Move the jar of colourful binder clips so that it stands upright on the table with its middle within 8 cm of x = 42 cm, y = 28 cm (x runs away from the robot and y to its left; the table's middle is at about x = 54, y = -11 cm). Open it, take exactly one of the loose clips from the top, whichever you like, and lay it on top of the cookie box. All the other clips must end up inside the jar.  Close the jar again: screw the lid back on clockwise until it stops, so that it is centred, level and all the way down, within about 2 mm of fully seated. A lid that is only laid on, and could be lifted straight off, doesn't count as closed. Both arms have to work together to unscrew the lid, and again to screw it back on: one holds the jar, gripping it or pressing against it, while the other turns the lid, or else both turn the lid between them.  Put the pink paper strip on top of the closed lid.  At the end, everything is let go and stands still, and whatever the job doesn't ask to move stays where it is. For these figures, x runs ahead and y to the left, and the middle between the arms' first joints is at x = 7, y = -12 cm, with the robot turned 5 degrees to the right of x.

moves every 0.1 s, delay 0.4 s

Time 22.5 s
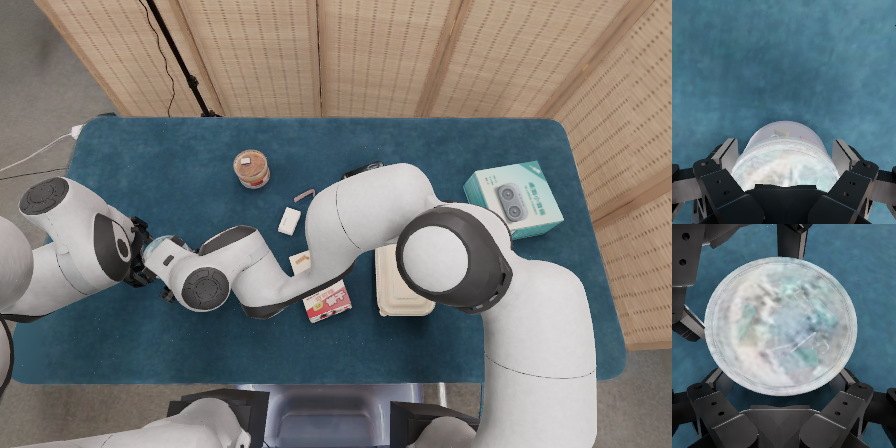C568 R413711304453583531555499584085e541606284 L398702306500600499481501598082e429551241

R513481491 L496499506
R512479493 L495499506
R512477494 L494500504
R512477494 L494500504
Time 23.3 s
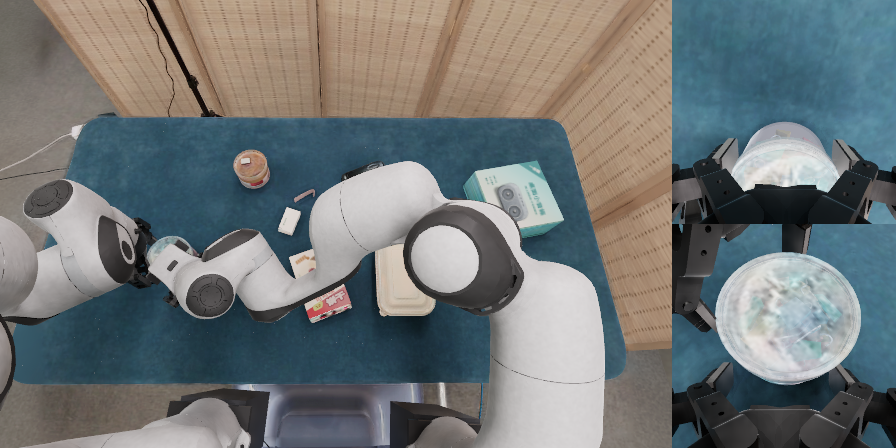C568 R416710302454583532555498584085e543603283 L400702306501600500480500598081e429551241

R510489492 L496501500
R510489492 L497502499
R509489493 L498501499
R509490494
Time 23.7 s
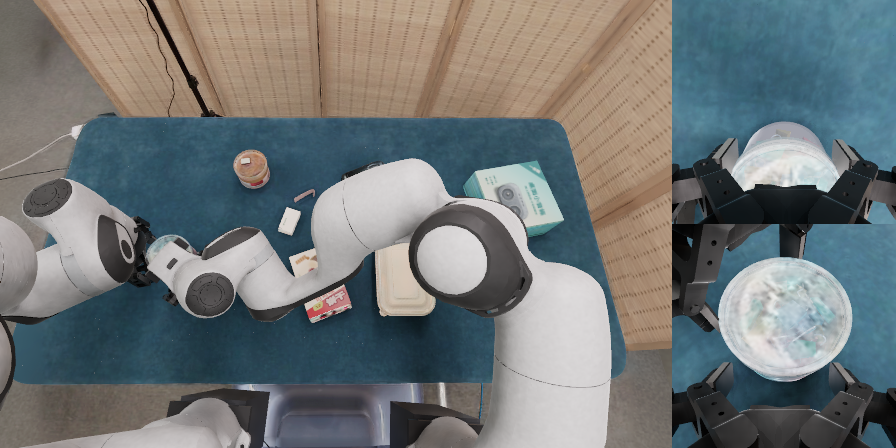C568 R417708302454583532555498583085e544601283 L399702306500600501480499598081e429551241

R507493496
R504496497
R501499498
R498501499
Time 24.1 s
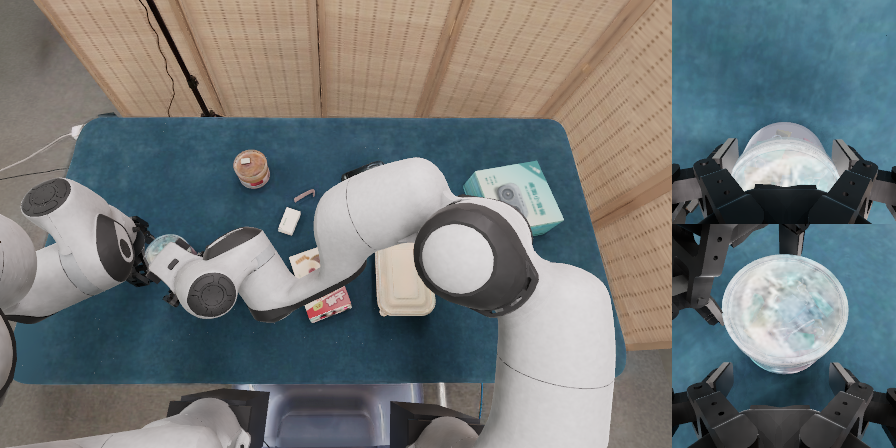C568 R418706301454583531555499584085e545601283 L399702306500600500479500598081e429551242

R497501500
R497502501
R497502501
R497501501
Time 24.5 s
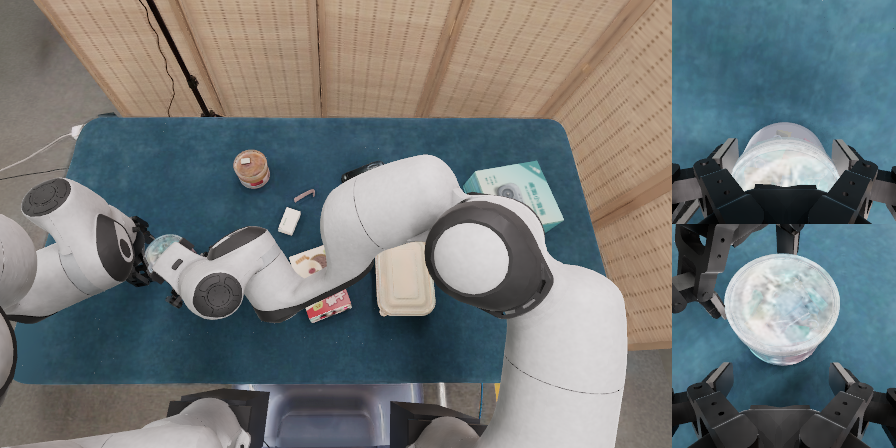C568 R420704300453583531555500583085e547598282 L398702306500600500479500598081e429551242

R497501501
R497501501
R497501501
R497501501
R497502501
R498502501
R499502501
R500503501
R500503501
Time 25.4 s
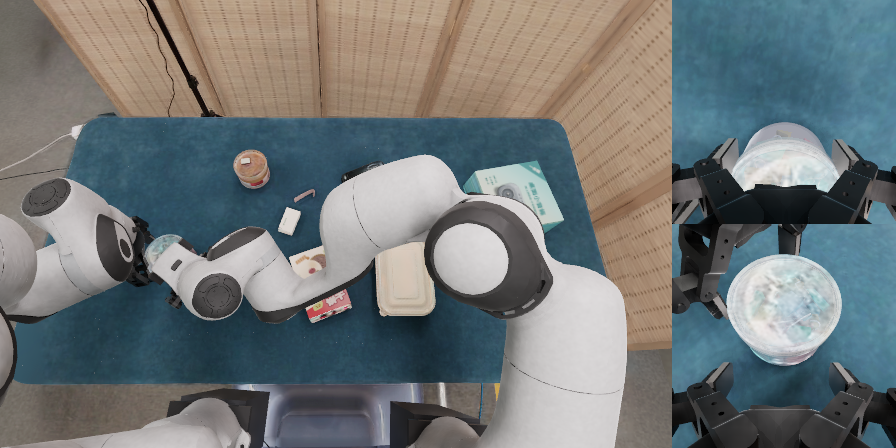C568 R419704300453583531555500584085e547598282 L398702306500600500479500598081e429551242

R500503500
R500503500
hold
hold
hold
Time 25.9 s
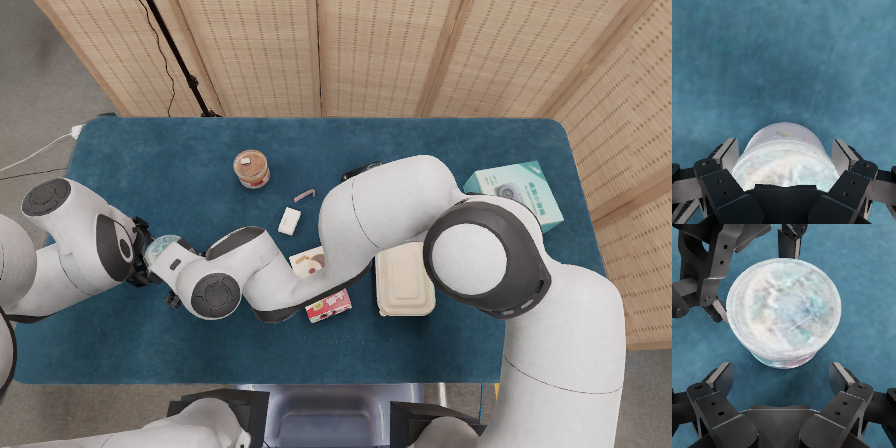C568 R419704300453583531555500583085e547599282 L398702306500600500480500598081e429551242

hold
hold
L499498500
L498496501
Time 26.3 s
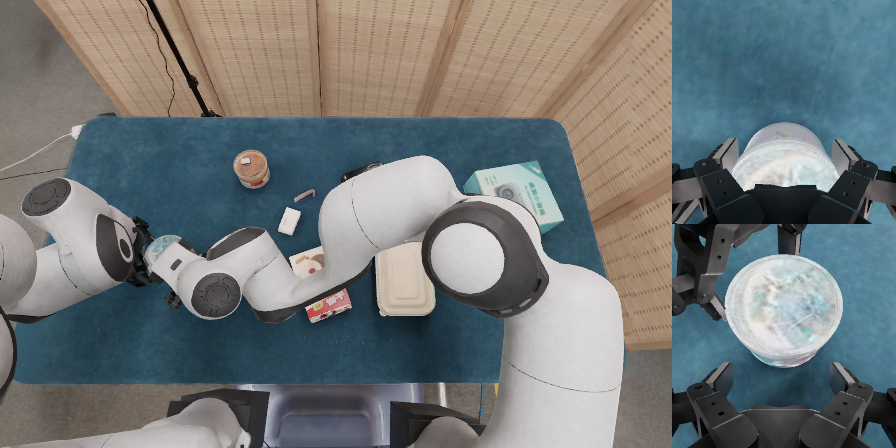C568 R419705300453583531555500583085e547599283 L398702306500600500480500598081e429551242

L498490500501500499490
L498484500
L498480500502500496490
L498479500502500493490
L499484500502499494490
L500490501502499496490
L501496501
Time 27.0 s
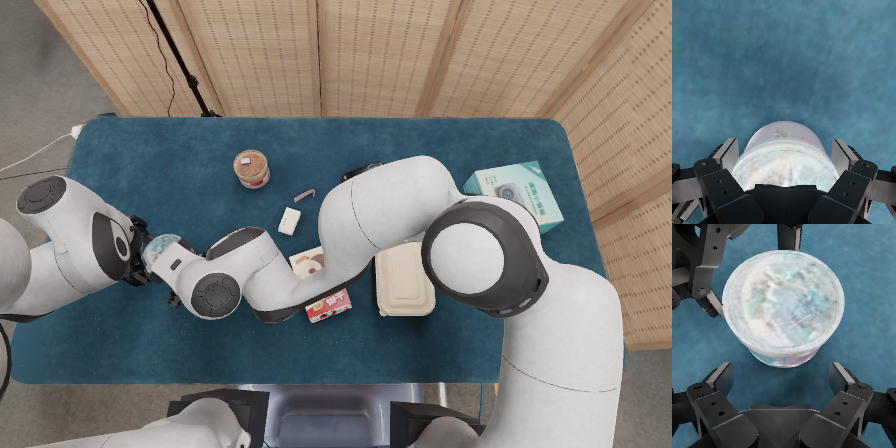C568 R419705300453583531555500583085e547599283 L398700306501600500480500598081e429550240

L502499501
L502500500
hold
hold
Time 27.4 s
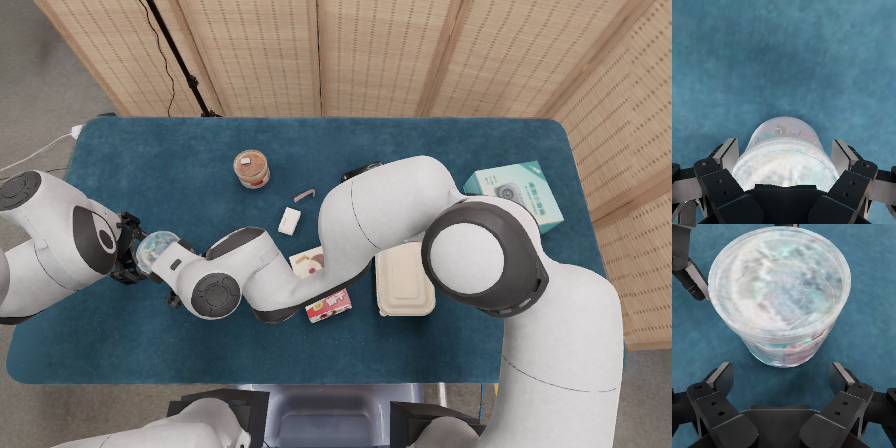C568 R419705300453583531555500583085e547599283 L397696306505600501481500598081e429549235

hold
hold
R501491500 L487501497501500498490
R501482500 L473502495501500496490
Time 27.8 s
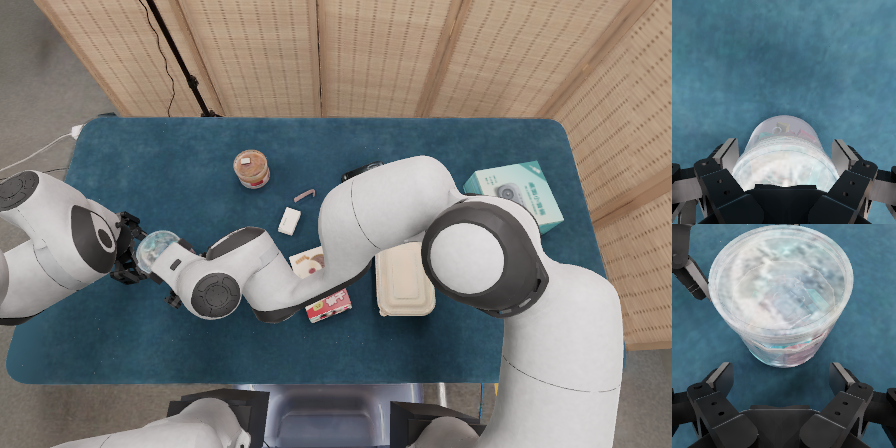C568 R419705300453583531555500583085e547599283 L397695306506600501480500598081e429549235

R501477500 L464503493501500495490
R501472500499500499500 L455504493500500494490
R503471499498500497500 L450507493500500494490
R506474498497499496500 L453509494500500495490
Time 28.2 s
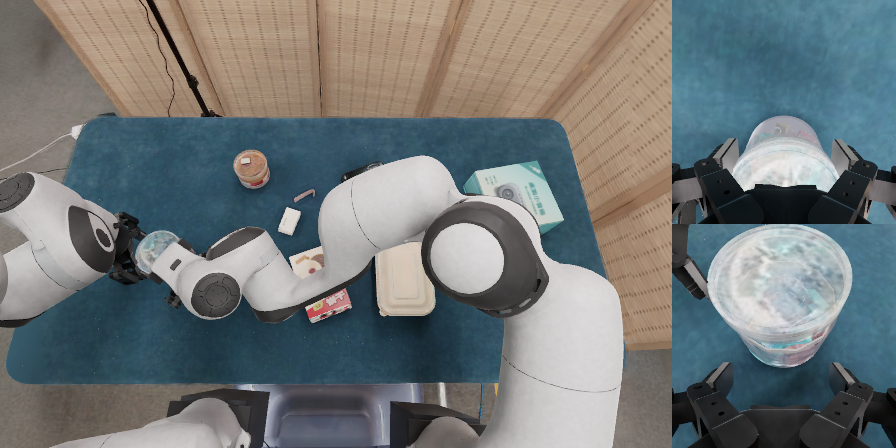C568 R419705300453583531555500584085e547599282 L397695306508600502480499598081e429549235

R507475497495498491500 L451510494499500495490
R509476496493497487500 L450511494499501495490
R509478496492496485500 L453511495499501495490
R504479499492496484460 L450512495499501495490
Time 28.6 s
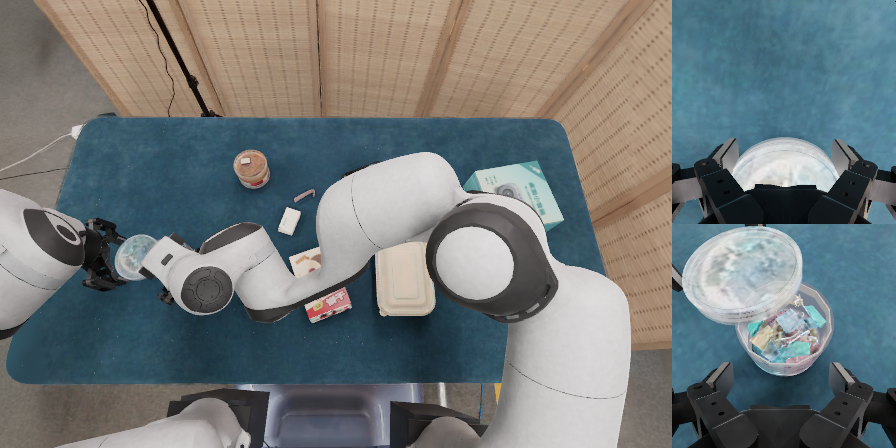C568 R417699301453583530554500584085e547596281 L386694303515599505479498598081e426550235

R500482502492496485460 L452512494499500494490
R497485503492496486460 L454512495498500495490
R495490502493497489467 L463512496498500496490
R489496502491496488476 L475512499498501498490
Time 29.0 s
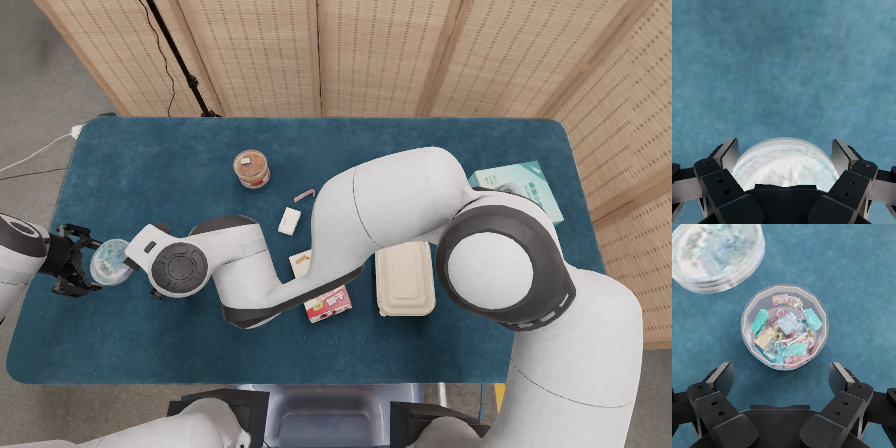C568 R418693301463590523552499585084e547592279 L373695300520598507479498598081e422551239

R486501503489496487484 L486511500
R483503504488496487493 L492510501
R484504502490497491500 L495509500
R485505502491497493500 L495508500
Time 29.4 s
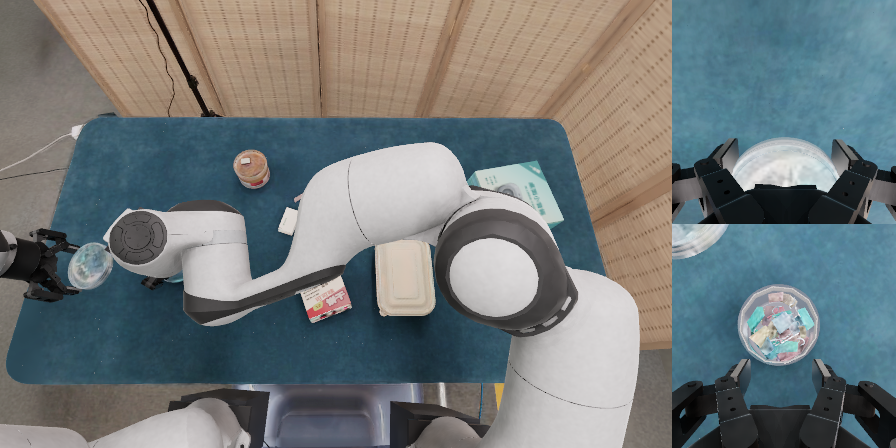C568 R418688303476595518549496587051e544591278 L362696298525597507479498598080e417554244

R487506502491498493500 L495507500
R489506503491498493500 L495507500
R488505503492498492500 L496505500
R488505503492498492500 L497503500
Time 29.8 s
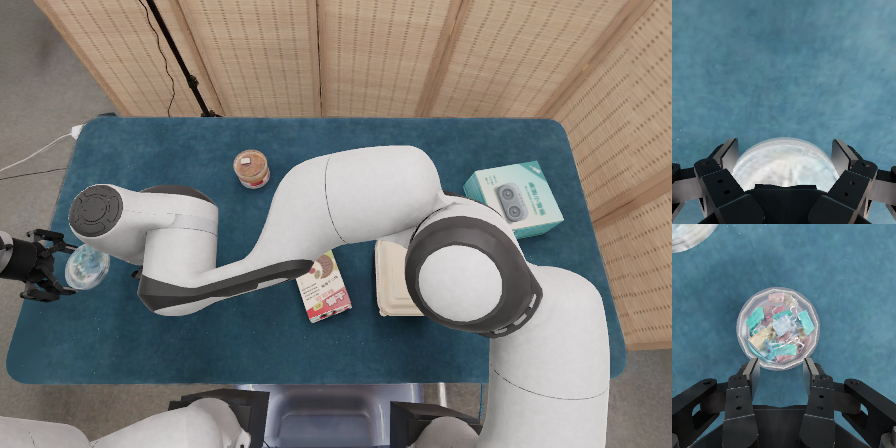C568 R415687304488599511545496589040e537595278 L361696298526596507480498598080e416555246

R488505503493498493500
R490504502494499495500
R493503501495500498500
R495502500496501499500 L501498500
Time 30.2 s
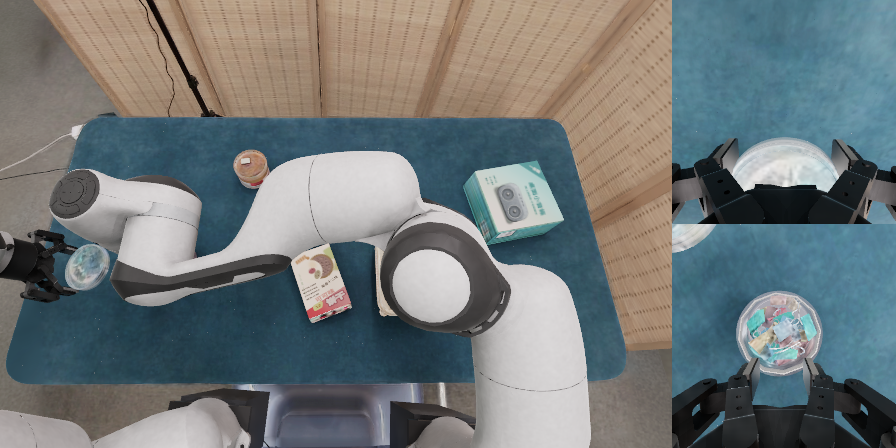C568 R413688305495600505542497591040e531599277 L360698298526597506480500598080e415556247

R498501499497501500500 L501499500
R499501499497501500500 L501499500
R499500498 L501499499
R499500498 L501499499
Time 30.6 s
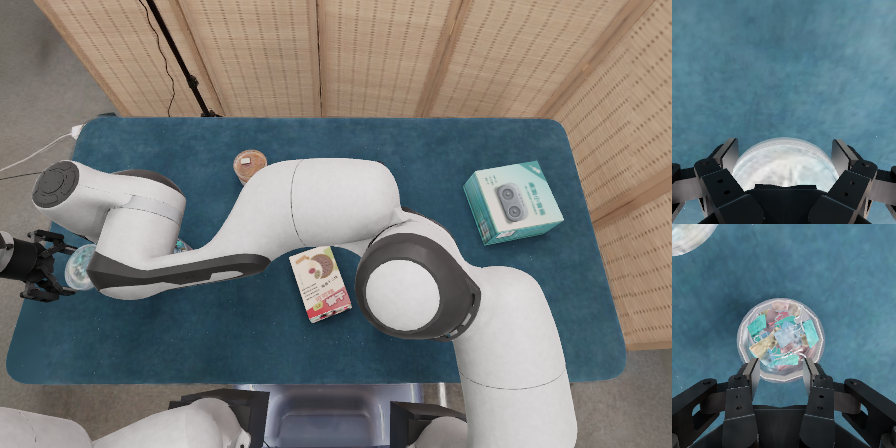C568 R411689306500600502541498591040e525603276 L359699298526596505480500598080e415556248

R498500498 L501499499
R498500499 L501499499
L501499499
L501499499
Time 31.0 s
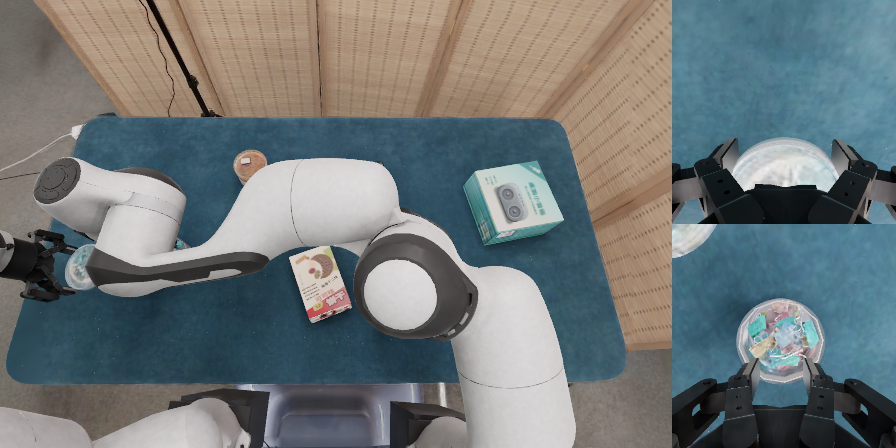C568 R411690306500600501541499591040e525603276 L359699298526596505480500598080e415556248

L501499499
L501499499
L501499499
R499500501500507500492 L501499499
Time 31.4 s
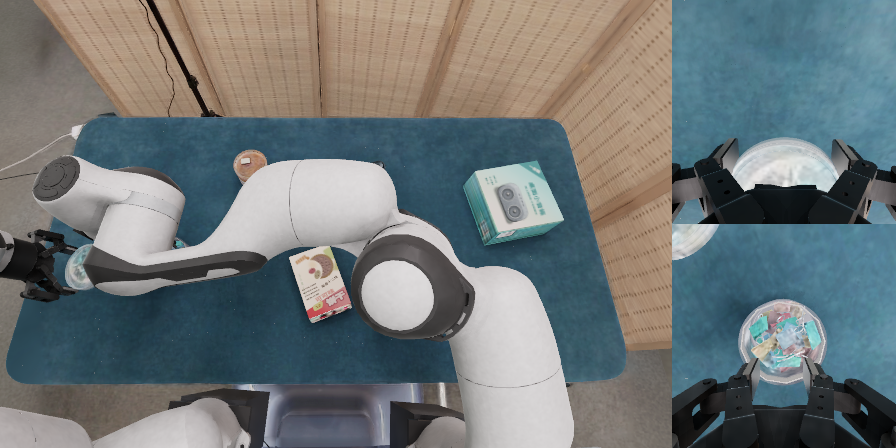C568 R410690306500600500542500591040e524604276 L359699298526596505480500598080e415556248

R498501502500515500492 L501499499
R497503503500523500495 L501499499
R496504504500527500500
R495506505501528499500
R494506506501529499500
R494506506501529499500
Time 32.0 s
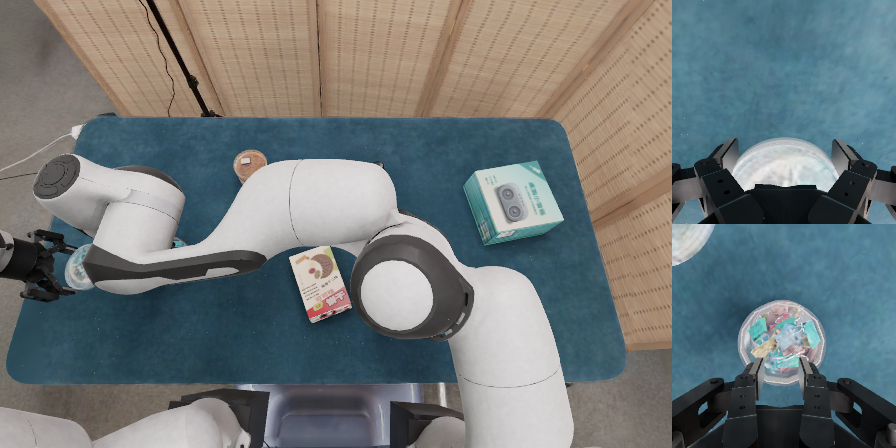C568 R410689307500600499548501588032e524604276 L359698298526596506480500598080e415556248

R494506507501529500500
R495506507501529500500
R495506507501530500500
R495506507502530500500
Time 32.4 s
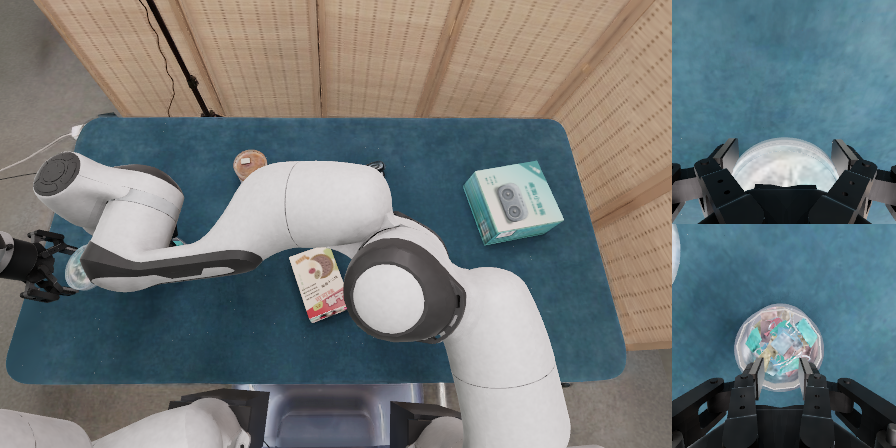C568 R409691307500600498569501573032e522605275 L360698298526596506480500598080e415556247

R494507506502530500500
R494507506502529500500
R494508505502529501500
R495508505502523501500
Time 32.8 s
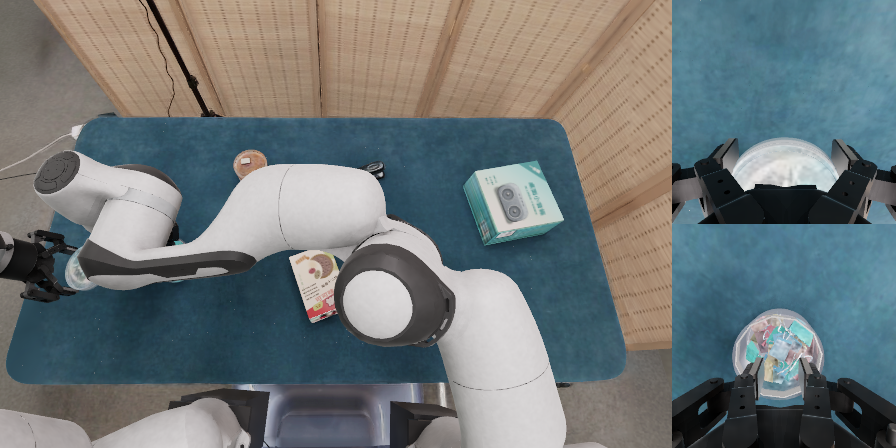C568 R408692309500600498586501551032e520606274 L360698298526596506480500598080e415556247

R496508504502517501500
R496508504502511502500
R495509504502507502500
R495506504502504502500
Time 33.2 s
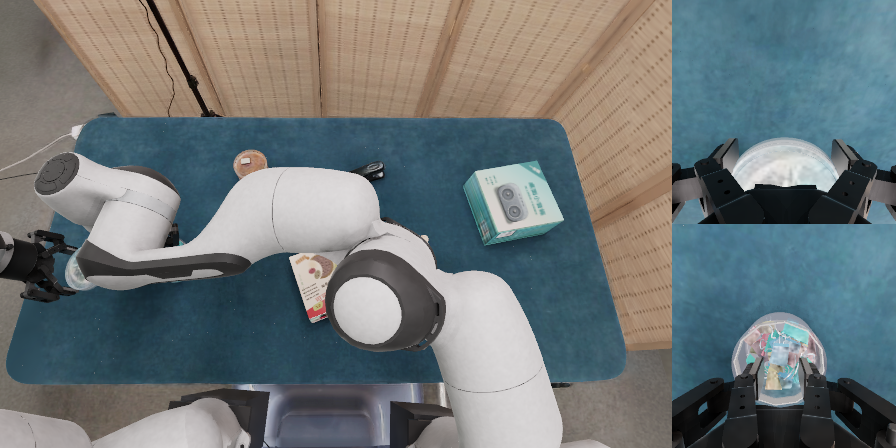C568 R408694309502600498596499527032e519607274 L360698298526596506480500598080e415556247

R495504504502503502500
R495502505502503502500
R495501505502503502500
R495501505502503502500
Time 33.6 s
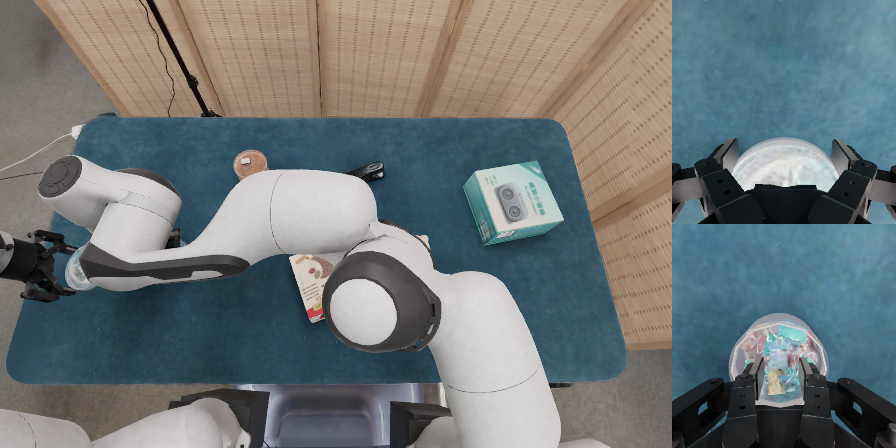C568 R408696309502600498598498518032e518608273 L360698298526596506480500598080e415556247

R496501504502502502500
R498501502
hold
hold
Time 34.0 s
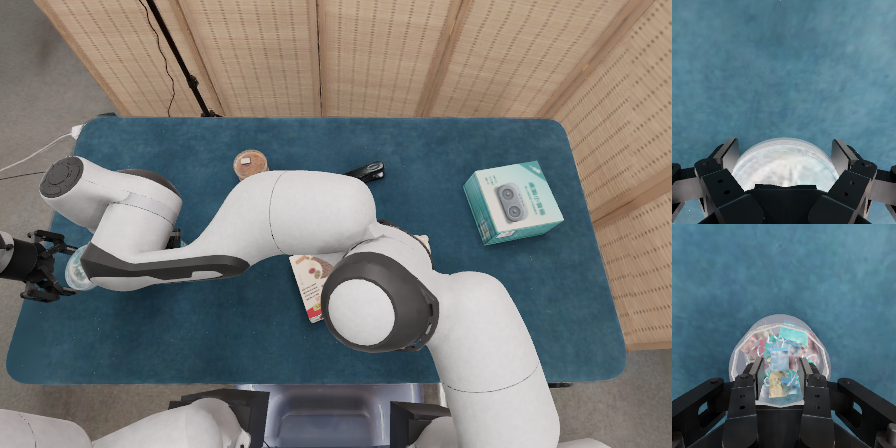C568 R407697310502600498599499517032e518609273 L360698298526596506480500598080e415556247

R502498500
R502498500
R502498500
R502498500
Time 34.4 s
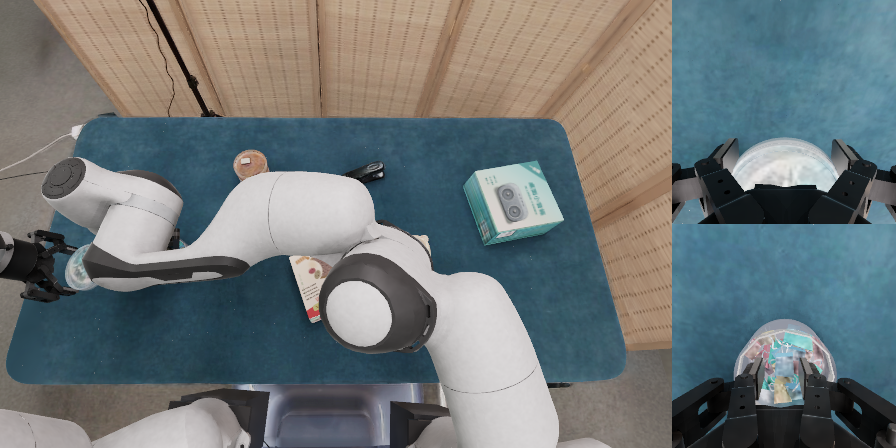C568 R406697310500600499599500515032e517609273 L360698298526596506480500598080e415556247

R502498500
R502498500
R502499499
R502502499
R502506499
R502509500
R501511500
R500512500
R499510500
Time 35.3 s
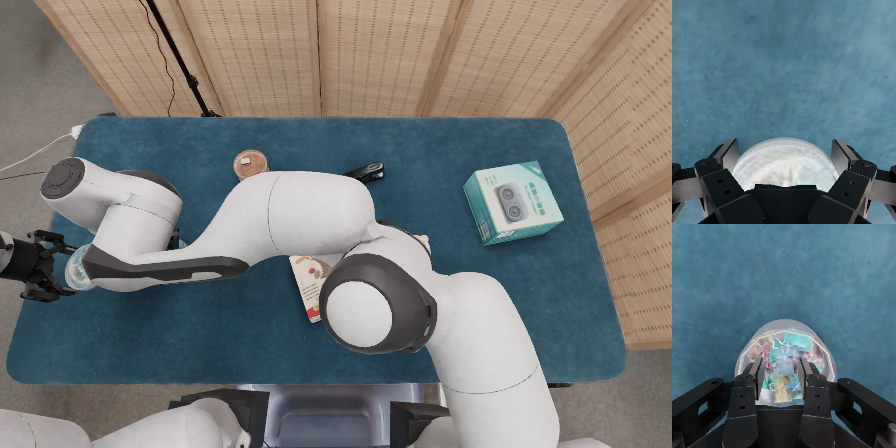C568 R406697310500600499599500515032e517609273 L360698298526596506480500598080e415556247

R498508500
R498506500
R498506500
R498506500
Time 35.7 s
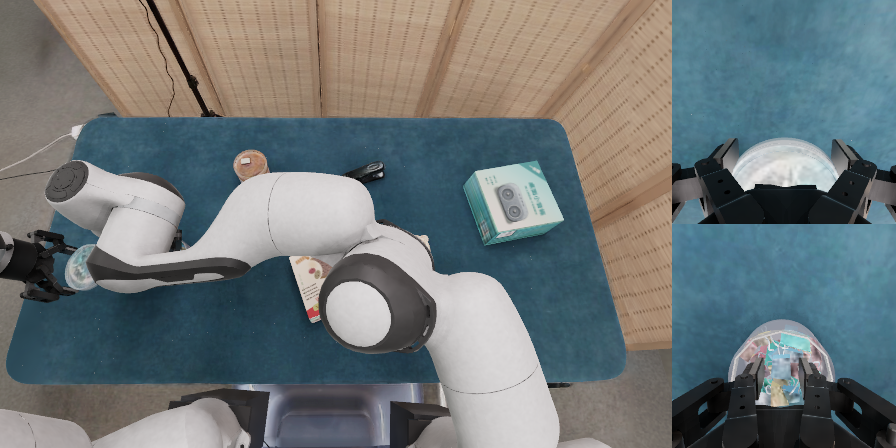C568 R407699310501600500599499515032e518609273 L360698298526596506480499598080e415556247

R498506500
R498506500
R498506500
R498506500
R498505500
R499504500
R499504500
R499504500
R499504500
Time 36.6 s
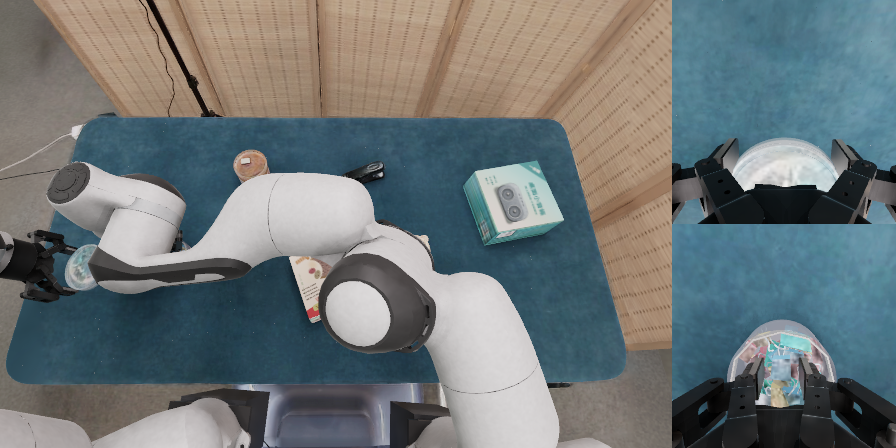C568 R407700310500600500599500515032e518609273 L360698298526596506480500598080e415556247

R499504500
R499504500
R499504500
R499504500
R498504500
R499499500
R499495500
R498495501
R497495503
R497495503
R497495503
R497498503
R497501503
R497504502
R498504502
R498504502
R498504502
R498504502
R498504502
R498504501
R498504501
R498504501
R498504501
R498504501
R498504501
R498504501
R498504501
R499496500
R500489500
R499488501
R498487503
R499488503
R499489502
R499490501
R500490500
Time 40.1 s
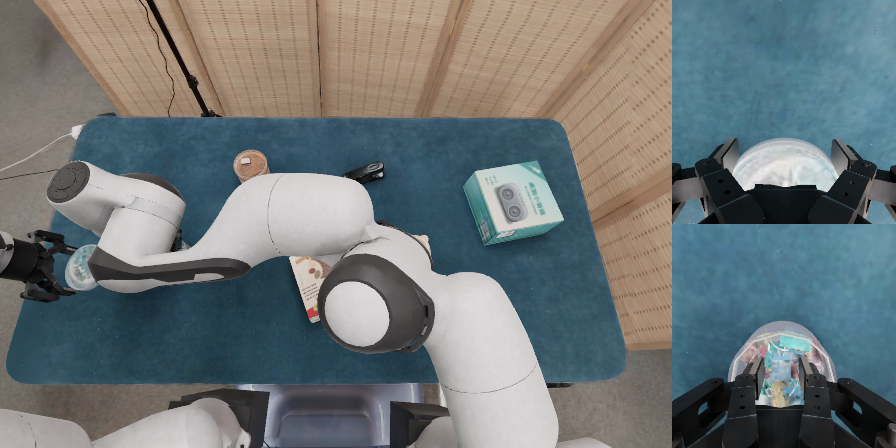C568 R406699311500600500599500515032e517609273 L360698298526596506480500598080e415556247

R500490499
R500490499
R501491499
R502493499
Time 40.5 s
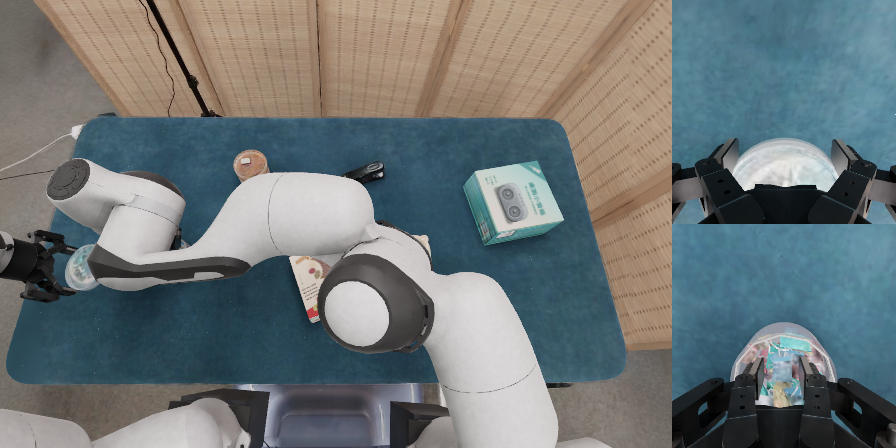C568 R406699312499600500599501514032e517610273 L360698298526596506480500598080e415556247

R502496499
R502498499
hold
hold
hold
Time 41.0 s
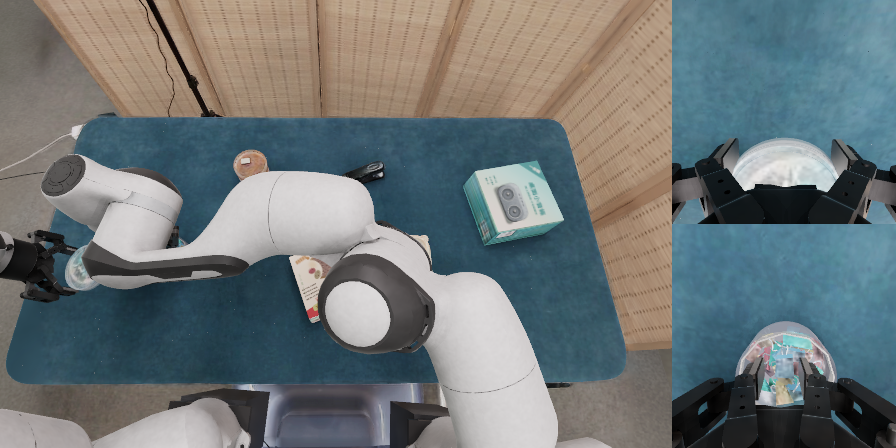C568 R406697312499600500599501515032e517609273 L360698298526596506480500598080e415556247

hold
R500502500500505500500
R500505502500510500500
R500508502500510500500
R500511502500508500500
R500513502500506500500
R499515501500504500500
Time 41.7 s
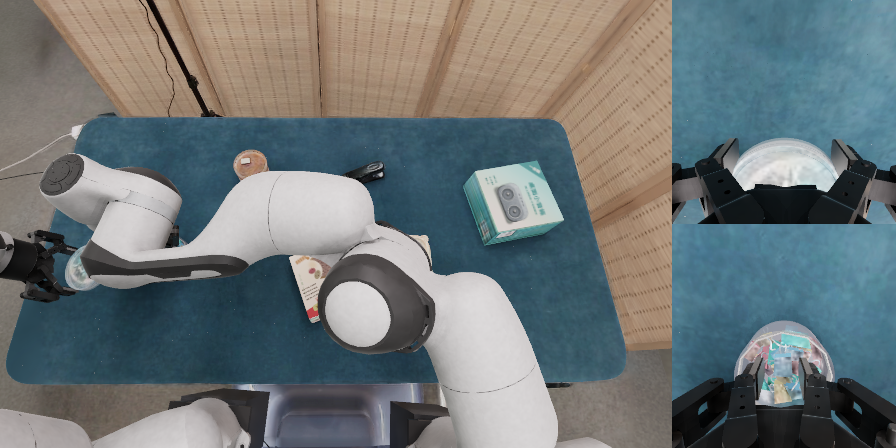C568 R406697312500600500599500514032e517609273 L360698298526596506480500598080e415556247

R498512502500504501500
R497509502501503501500
R496506503501503501500
R496505503501503501500
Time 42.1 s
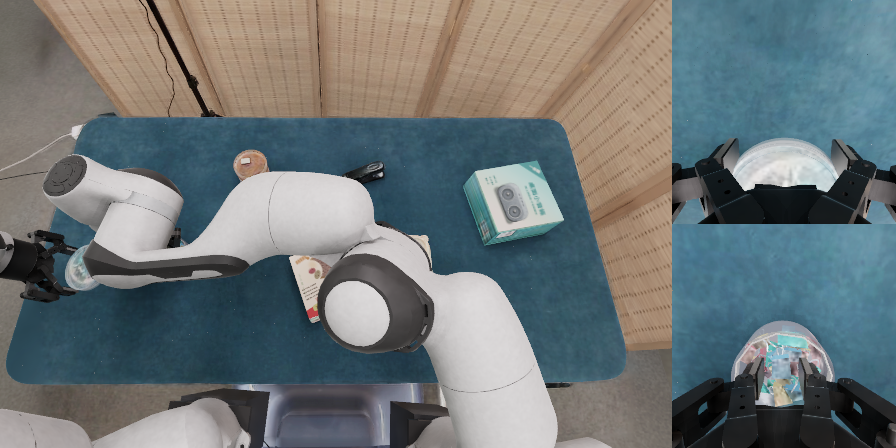C568 R407698312501600499600499509032e517610273 L360698298526596506480500598079e415556247

R496505503501503501500
R497505503501503501500
R497504503
R497504502
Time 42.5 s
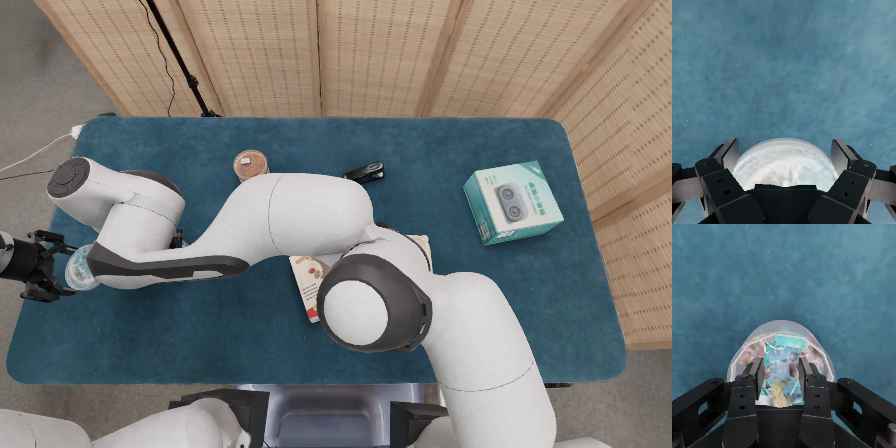C568 R407700311501600499600499509032e517611273 L360698298526596506480500598079e415556247

R498504502
R498504501
R499504500
R500504500
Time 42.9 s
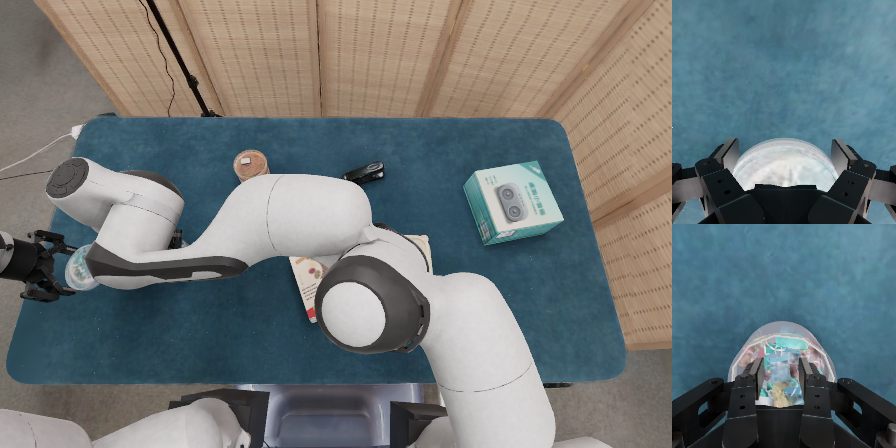C568 R406700312501600499600499507032e516611273 L360698298526597506480500598079e415556247

R500504500
R500504499
R500504499
R500504499
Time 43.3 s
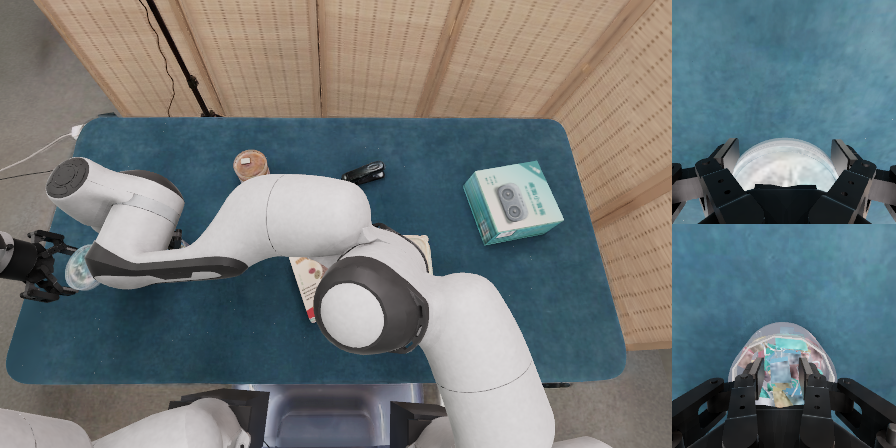C568 R406700312500600500600500506032e516611273 L360698298526597506480500598079e415556247

R500504499
R500504499
R500504499
R500504499500500500468
R500504499500500500468
R500504499500500500471
R502504497499499500475
R502504497499499500475
R502504497499499500475
R502504497
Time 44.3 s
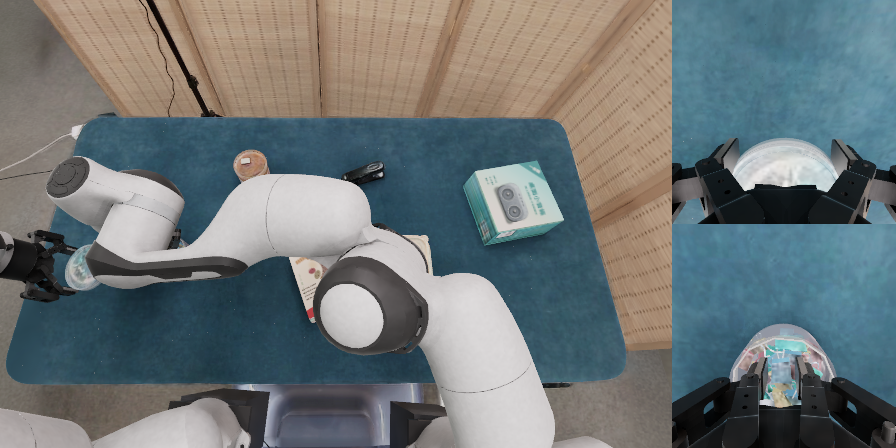C568 R406700313500600500600500506025e516611273 L360698298526597506480500598079e415556247

R502504497
R502504497
R502504497
R502498497
R502492497
R502470497
R502448497
R502449498
R505454499
R508468499
R510479498499498497490
R510485497499498497490
R509486497499498498490
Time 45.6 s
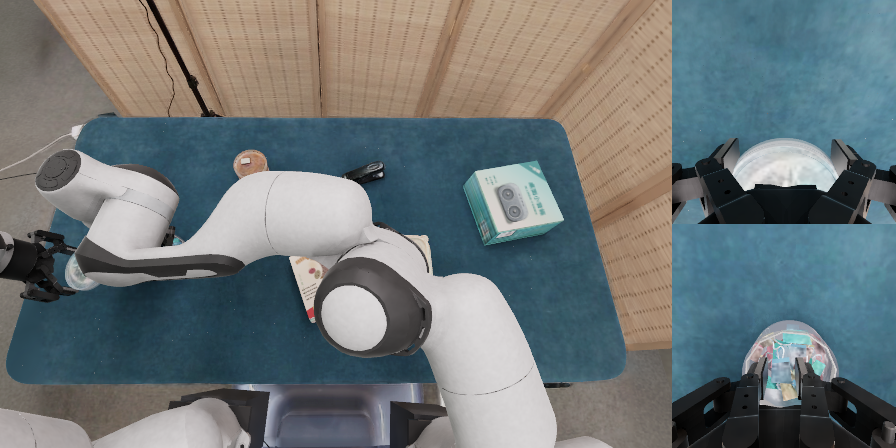C568 R404693313498600500600502505025e516609272 L360698298526597506480500598079e415556247

R507485498
R506487499
R505492498
R503497498
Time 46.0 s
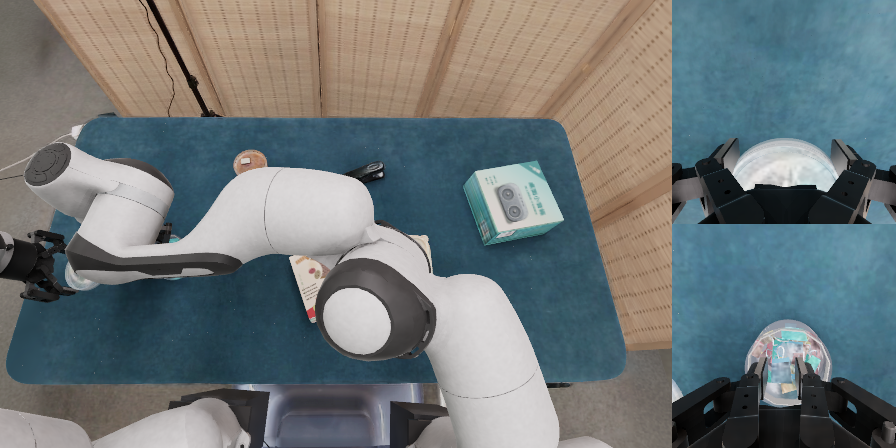C568 R404690313499600500600501505025e516607272 L360698298526597506480500598079e415556247

R502502497
R500503498
R500503499
R499501501
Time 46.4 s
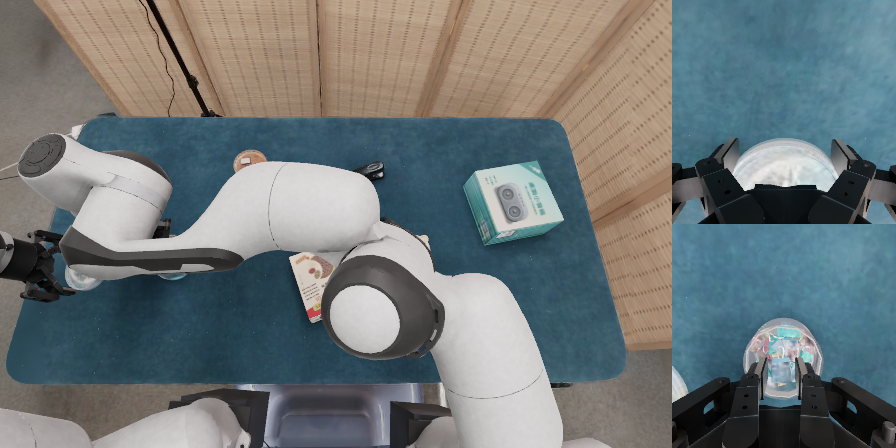C568 R406686313499600500600501506025e518605272 L360698298526597506480500598079e415556247

R498501502
R498500502
R498500502
R498500502
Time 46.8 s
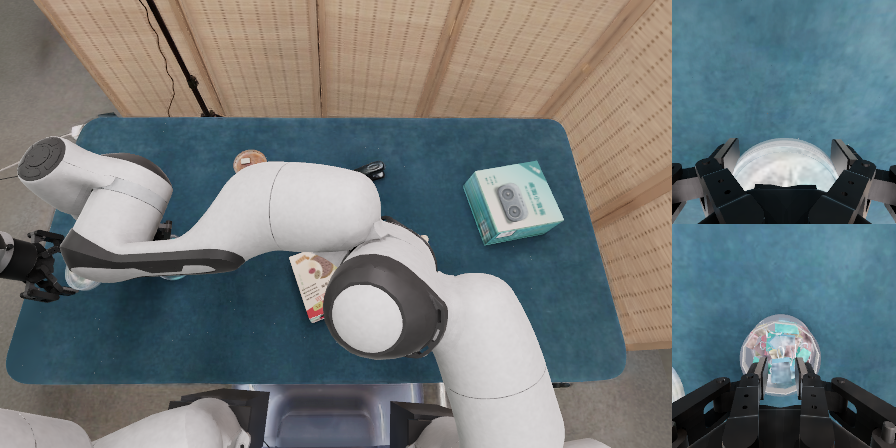C568 R406687312500600499600500507025e518605272 L360698298526597506480500598079e415556247

R498500502
R497500501
R512500498500497500490
R527501495500492500490
R541501492500488500490
R550500491501485500490
R555499489501484500490
R556499488502483500490
R556500486502483500490
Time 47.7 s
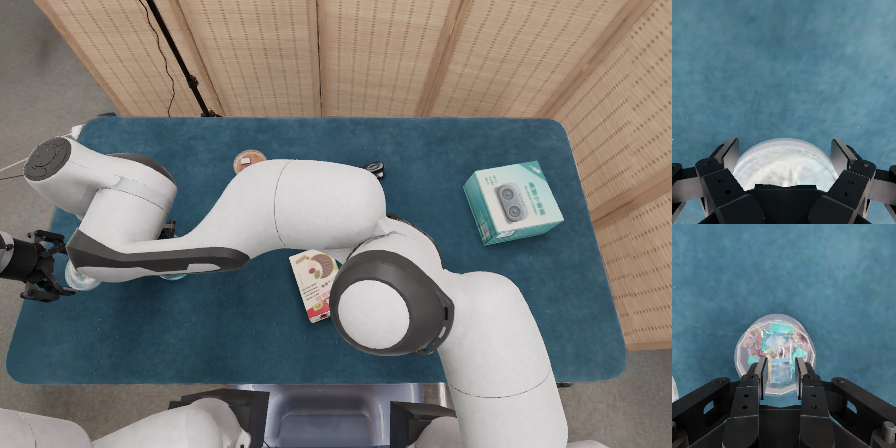C568 R409687311500600499600500510025e521603274 L360698298526597506480500598079e415556247

R555500485503483500490
R554501485503483500490
R554500486503483500490
R554500487502482500490
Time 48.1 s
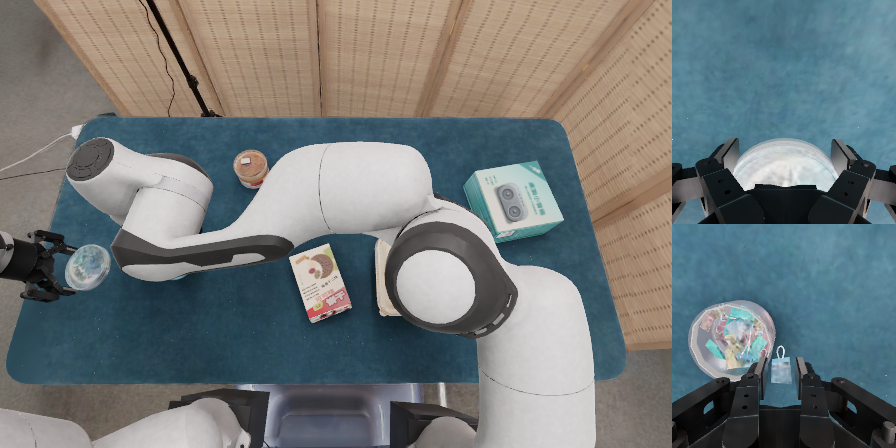C568 R423687310500600497597501522025e535596278 L360698298526597506480500598079e415556247

R553500488502483500490
R552500488502483500490
R551500488503483500490
R550499488503483500490
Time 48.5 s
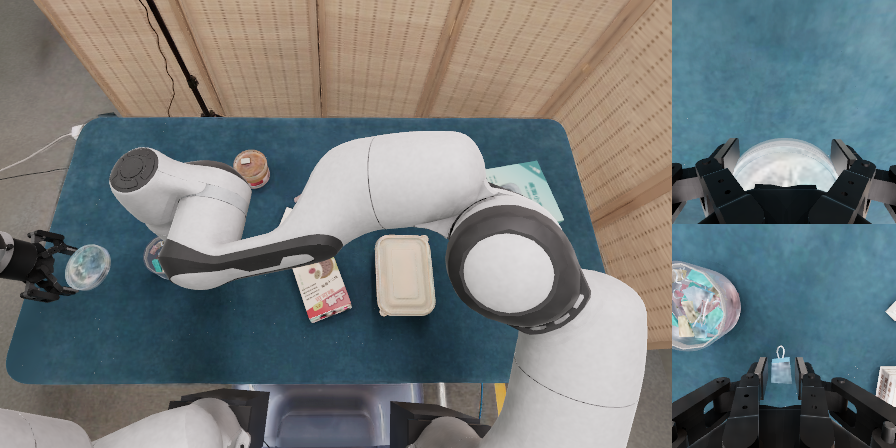C568 R438688306500600497593501536025e549590279 L360698298526597506480500598079e415556247

R550499489503483500490
R551499489502483501490
R550499490502483501490
R550499490502483501490
